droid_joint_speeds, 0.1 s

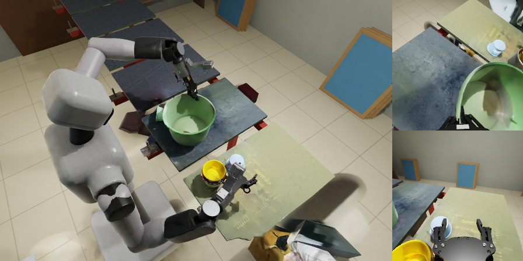R joints -5 9 33 -126 -2 47 49, 466 -316 150, 93 25 -28, 26 -97 -1, 70. L joints -107 44 110 -78 -83 55 -35, 535 141 138, 18 -46 -87, -76 -63 17, 3. Camera 64 -540 992, 33 49 -81, 83 -56 1

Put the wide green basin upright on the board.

[0.00, 0.00, 0.00, 0.00, 0.00, 0.00, 0.00, 0.00, 0.02, 0.02, 0.01, -0.02, 0.00, -0.04, 0.03, 1.00]
